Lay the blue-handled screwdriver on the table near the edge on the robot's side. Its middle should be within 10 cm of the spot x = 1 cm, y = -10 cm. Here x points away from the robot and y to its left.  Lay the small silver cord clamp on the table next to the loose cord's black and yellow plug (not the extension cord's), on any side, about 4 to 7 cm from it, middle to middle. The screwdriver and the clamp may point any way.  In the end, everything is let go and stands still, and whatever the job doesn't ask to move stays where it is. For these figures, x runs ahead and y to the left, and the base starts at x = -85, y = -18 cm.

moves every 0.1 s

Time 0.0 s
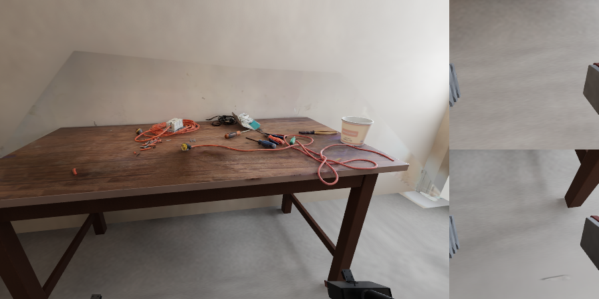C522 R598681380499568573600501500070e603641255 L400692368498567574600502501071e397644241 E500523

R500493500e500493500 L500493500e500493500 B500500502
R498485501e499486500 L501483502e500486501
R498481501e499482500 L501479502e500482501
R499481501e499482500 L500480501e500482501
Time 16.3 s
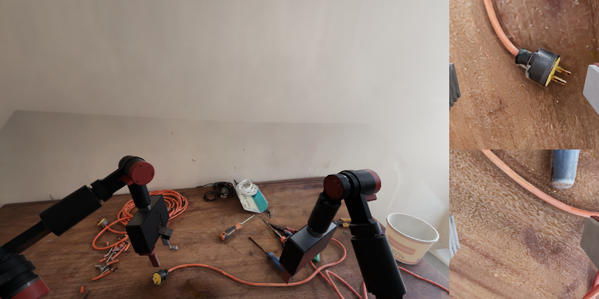C522 R547634354489598515581500559070e579612302 L452637371516599498487500401071e401585319 E500523

B519498500
B519498500
B519498500
B519498500
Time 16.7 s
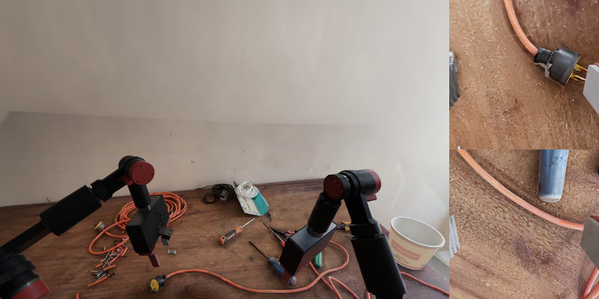C522 R547634354489598515581500559070e579612302 L452637371516599498487500401071e401585319 E500523

B519498500
B519498500
B519499500
B519499500
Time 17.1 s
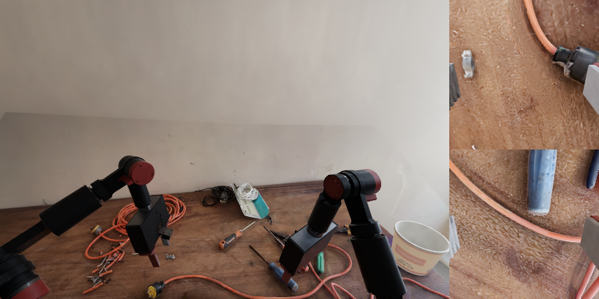C522 R547634354489598515581500559070e579612302 L452637371516599498487500401071e401585319 E500523

B519499500
B519498500
B519498500
B519498500
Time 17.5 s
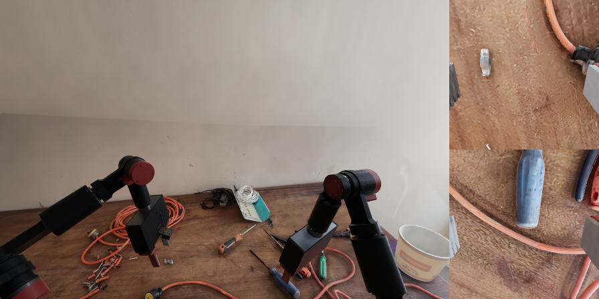C522 R547634354489598515581500559070e579612302 L452637371516599498487500401071e401585319 E500523

B519498500
B519498500
B519498500
B519499500
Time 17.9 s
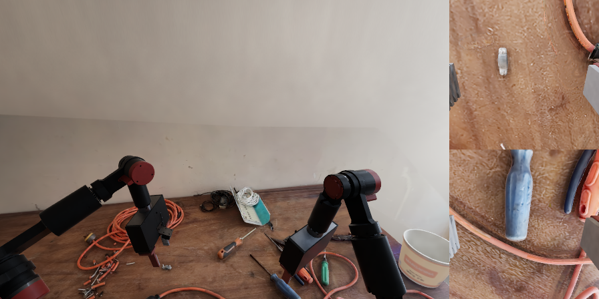C522 R547634354489598515581500559070e579612302 L452637371516599498487500401071e401585319 E500523

B519499500
B519499500
B514499500
B509499500
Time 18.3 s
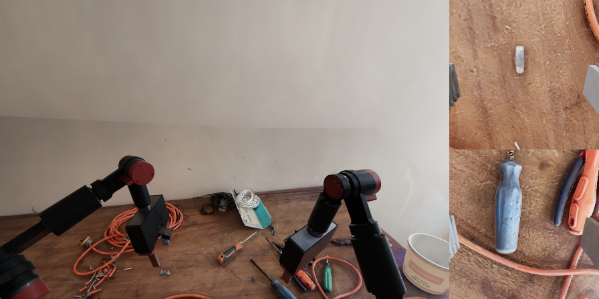C522 R547634354489598515581500559070e579612302 L452637371516599498487500401071e401585319 E500523

B505499500
hold
hold
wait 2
R496509498500502500500 L501508500
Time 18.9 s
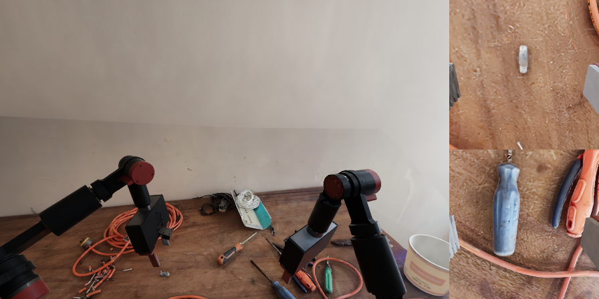C522 R547634354489598515581500559070e579612302 L452637371516599498487500401071e401585319 E500523

R492519496500504500500 L501516500
R492526495499505500500 L501521499
R493529495499506500500 L501523500
R496523497500504500500 L500518500500499500500
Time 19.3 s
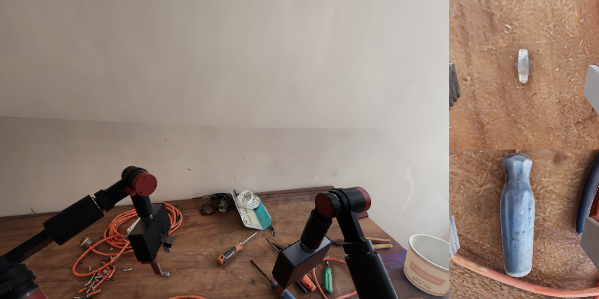C522 R544645351490598515585500553070e577618296 L453646371516599498487500401071e401589318 E500523

R499515499 L500511499
R500506500 L500505500
hold
hold
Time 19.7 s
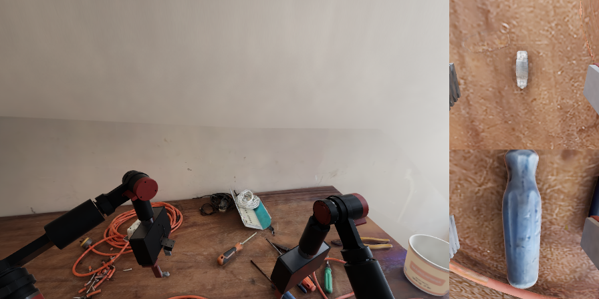C522 R544647351490598515585501552070e577620294 L453648371516599498488500401071e401591317 E500523

hold
R500507500500500500491 L500506500500500500484
R500513500500500500491 L500513500500500500484
R501517500500500500487 L499518500500500500476
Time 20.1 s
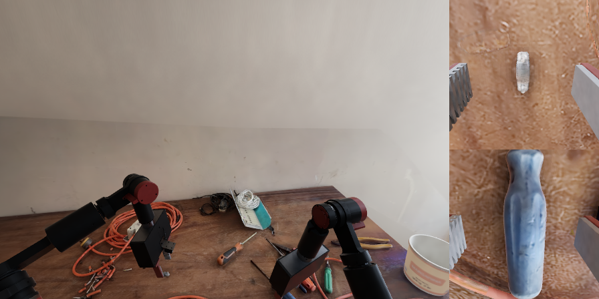C522 R543650351490598516585501552060e577621293 L453651371516599498488500401053e401592317 E500523

R501518500500500500491 L499519500500500500482
R501515500500499500492 L499516500500500500484
R501512500500499500495 L500513500500499500490
R501508500 L500509500500499500495
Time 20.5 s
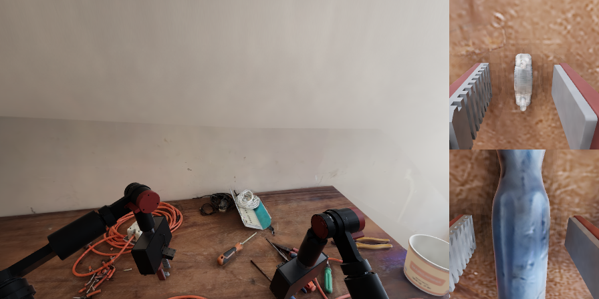C522 R544656351490598516585500553051e578624290 L453658371516599498488500401034e401595316 E500523

R501506500 L500506499
R500502500500500500460 L500502500500500500467
R500500500500500500460 L500500500500500500467
R500500500500500500460 L500500500500500500477
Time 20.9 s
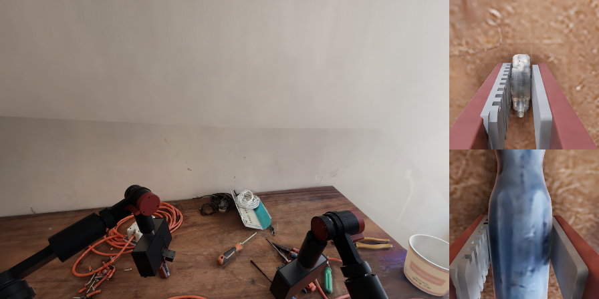C522 R544657351490598516585500553029e578625290 L453659371516599498488500401010e401596315 E500523

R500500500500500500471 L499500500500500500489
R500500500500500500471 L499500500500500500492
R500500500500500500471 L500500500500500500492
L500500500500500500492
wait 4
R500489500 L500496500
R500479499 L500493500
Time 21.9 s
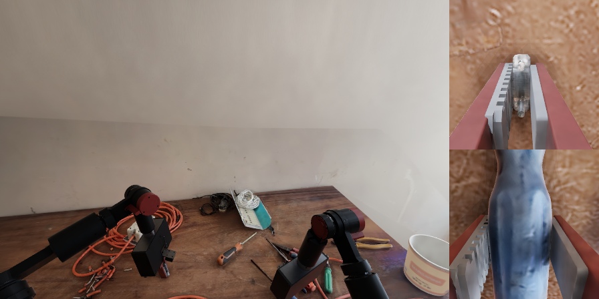C522 R544656351490598515585500553029e578624290 L453659371516599498488500401009e401596315 E500523

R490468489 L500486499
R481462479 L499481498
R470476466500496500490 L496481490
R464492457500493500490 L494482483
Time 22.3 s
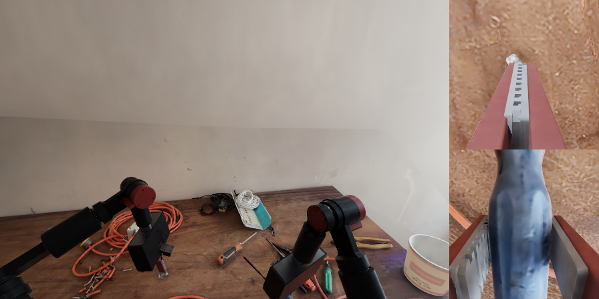C522 R537644344490598516584500554029e573621292 L452652370516599499488501401000e399595316 E500523

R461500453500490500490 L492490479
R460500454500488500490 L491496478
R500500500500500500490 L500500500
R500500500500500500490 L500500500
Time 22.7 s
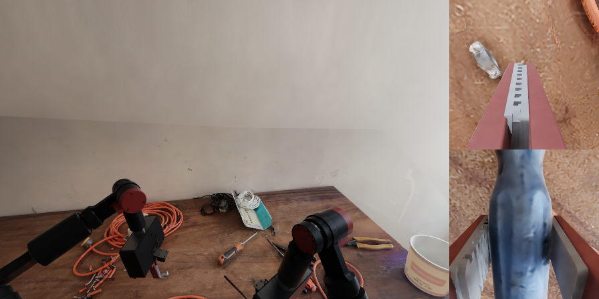C522 R525644330488598514577500563029e566623286 L450650363516599497488499401000e395598314 E500523

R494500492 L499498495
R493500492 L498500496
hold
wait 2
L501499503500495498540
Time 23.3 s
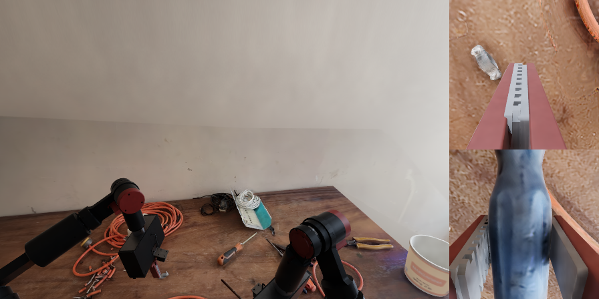C522 R524644328488598514576500565029e565623285 L450649363517599498488500401000e395598314 E500523

L502497507501490497540
L503495511501484494540
L504493514502478492540
L504494512502476492538
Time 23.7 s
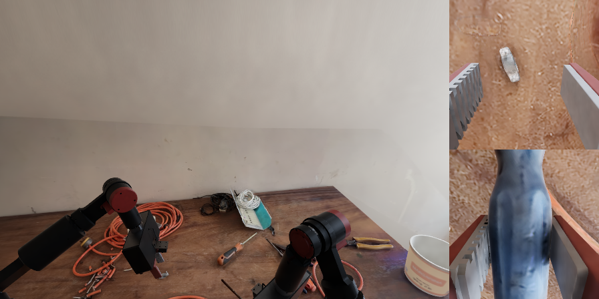C522 R524644328488598514576500565029e565623285 L451647368525597506517501402050e393601312 E500523

L503496509501477491525
L502498506501483493513
L501499504501488496500
L501499502500494498500
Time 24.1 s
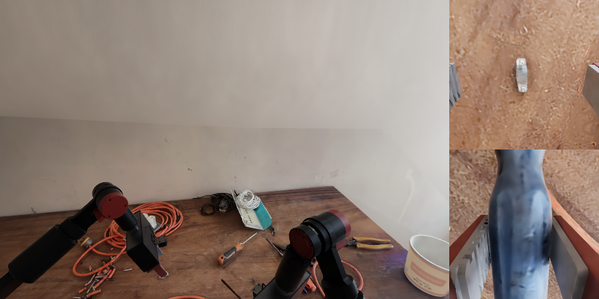C522 R524644328488598514576500565029e565623285 L452646370531594514540500408070e392606309 E500523

hold
hold
hold
L500508500501500500484
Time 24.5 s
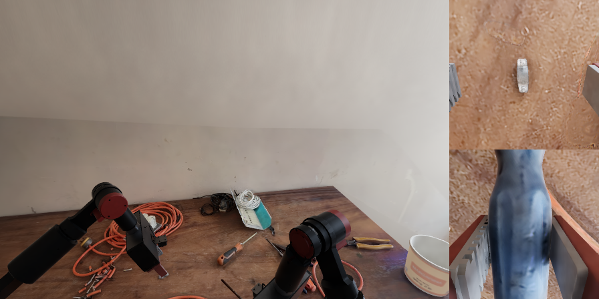C522 R524644328488598514576500565029e565623285 L452646370531594514541500409066e392607308 E500523

L501516501500499500484
L501521500500498500476
L501522500500498500482
L501520499499498500484
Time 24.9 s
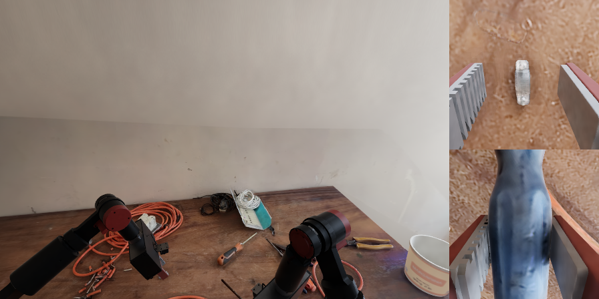C522 R524644328488598514576500565029e565623285 L452654371531594515543500410039e392610306 E500523

L500515500500497500491
L500510500
L501507500
L501503500500499500467
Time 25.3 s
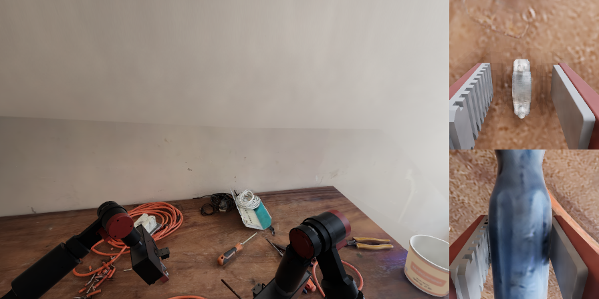C522 R524644328488598514576500565029e565623285 L452658371531594516545501411028e392613304 E500523

L500501500500499500467
L500500500500500500477
L500499500500500500489
L500499500500500500492
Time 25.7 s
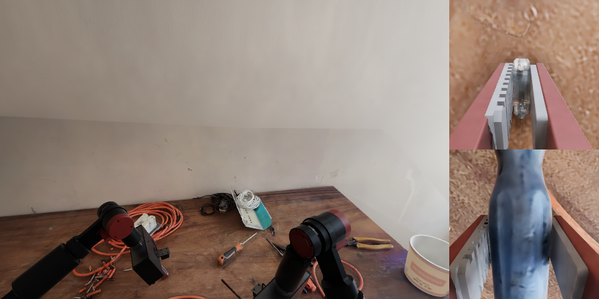C522 R524644328488598514576500565029e564623285 L452659371530594516545501411009e392613304 E500523

L500500500500500500492
L500500500500500500492
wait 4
R494499493 L500493500
R488499486 L500487500
R476499473500497500490 L496479492
R467500462500494500490 L492473484
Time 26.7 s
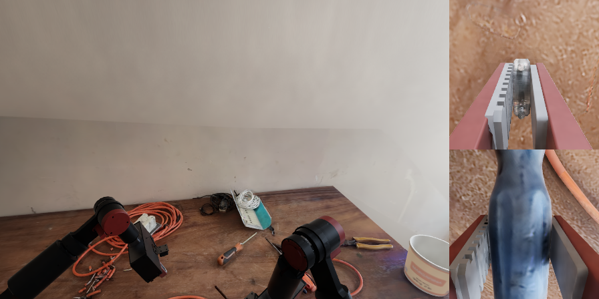C522 R517644321488598514575499566029e561624282 L452652368531594516545500411009e391612304 E500523

R464500459500488500490 L488482476
R466499461500483500490 L486493471
R471505467500480500490 L487505472
R475511471500479500490 L488510477
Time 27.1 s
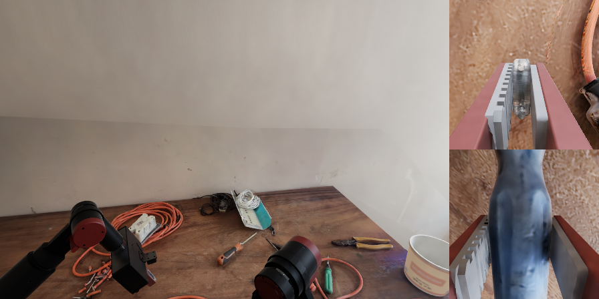C522 R504646306485598511556499583029e554625275 L447650357531594516545501411009e386616299 E500523

R484518481500481500490 L492515484
R491524489499483500490 L495518490
R497523496499488500490 L498516495
R499519498500492500490 L499513499
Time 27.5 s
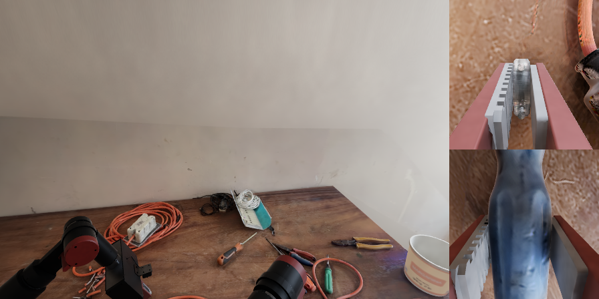C522 R500653301483598507538500592029e557628272 L445656354530594516545500411009e383620295 E500523

R500512499500496500490 L500509500
R501508500 L500506500
R500504500 L500502500
hold
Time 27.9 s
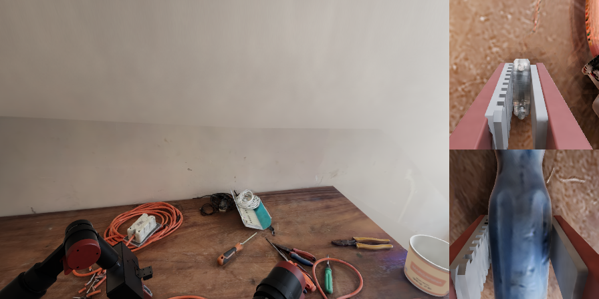C522 R500657301483598506535500594029e559630271 L445658354531594516545501411009e383621294 E500523

hold
hold
R500500500500500500521 L500500500500500500518
R500500500500500500521 L500500500500500500518
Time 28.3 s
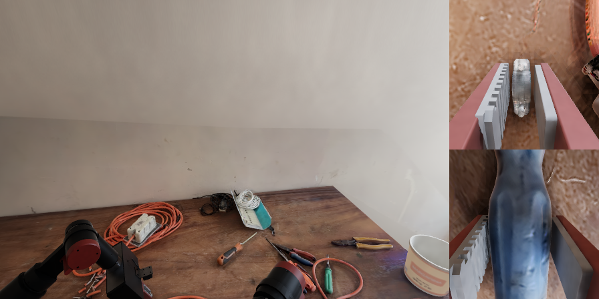C522 R500657301483598506535500594038e559630271 L445658354531594516545501411020e383621294 E500523

R500499500500500500518 L500500500500500500512
R500499500500500500505
hold
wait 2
R500494500 L500493500
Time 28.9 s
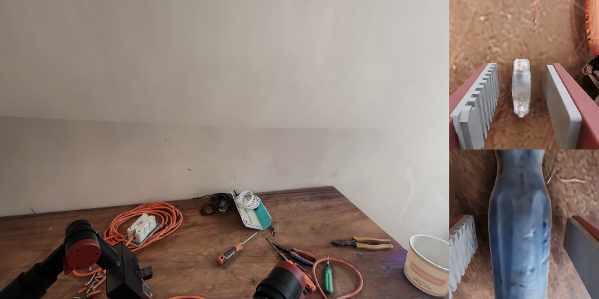C522 R500657301483598506535500594050e558629271 L445658354530594516545501411026e383620294 E500523

R500488500 L500487500
R500476500 L498474499
R500465500 L497463498
R499466501501500500510 L494465497500500500522
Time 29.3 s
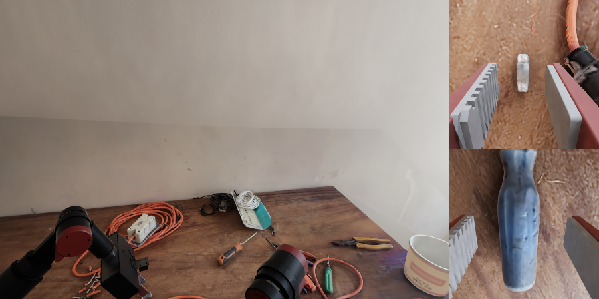C522 R500647301483598506535500594052e555625275 L443647353530594516545500411030e383617297 E500523

R499471501501500500510 L490472496500500500522
R500480500500500500515 L491481496500500500535
R500486500500500500510 L493489497500500500524
R500493500500500500505 L497495498500500500513
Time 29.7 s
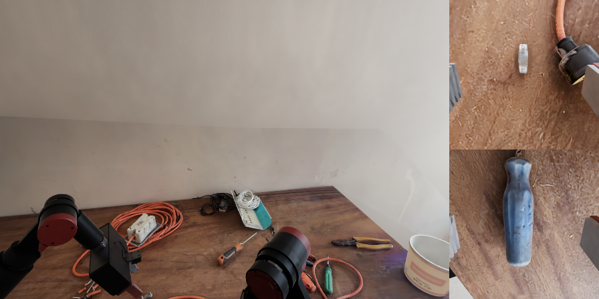C522 R500640302483598507535499594070e551621278 L441640352530594516545500411069e381614299 E500523

R500498500
hold
hold
hold
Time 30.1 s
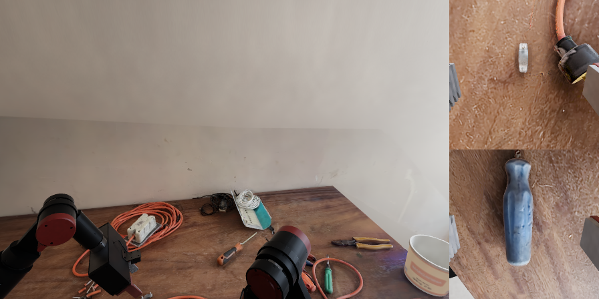C522 R500639302483598507535499594070e551621279 L440640352530594516545500411070e381614299 E500523

hold
hold
hold
hold
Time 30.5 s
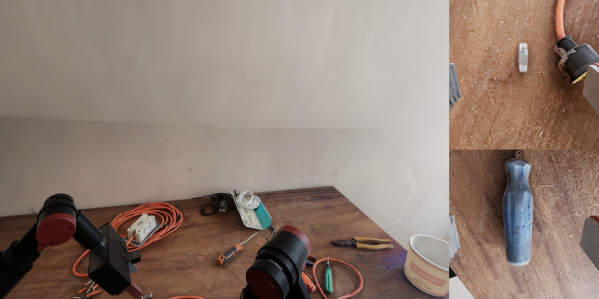C522 R500639302483598507535499594070e551621279 L440640352530594516545500411070e381614299 E500523

hold
hold
hold
hold
